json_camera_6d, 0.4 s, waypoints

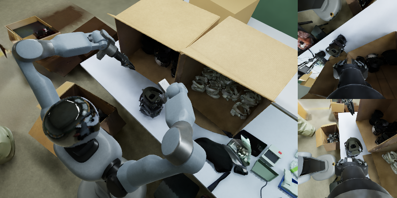R 56 27 1126, -24 19 95, 79 -53 31, 23. L -100 -206 1213, 60 40 69, -21 -76 62, 22. Camera 1276, 0 -52 -85
{"right": {"position": [0.056, 0.027, 1.126], "rotation": [-0.562, -0.827, 0.026, 0.791, -0.529, 0.306], "gripper": 0.023}, "left": {"position": [-0.100, -0.206, 1.213], "rotation": [-0.772, 0.517, 0.369, -0.211, -0.757, 0.618], "gripper": 0.022}}

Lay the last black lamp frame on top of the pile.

{"right": {"position": [0.059, 0.029, 1.122], "rotation": [-0.566, -0.824, 0.024, 0.789, -0.532, 0.307], "gripper": 0.023}, "left": {"position": [-0.100, -0.206, 1.214], "rotation": [-0.772, 0.517, 0.369, -0.212, -0.757, 0.618], "gripper": 0.023}}
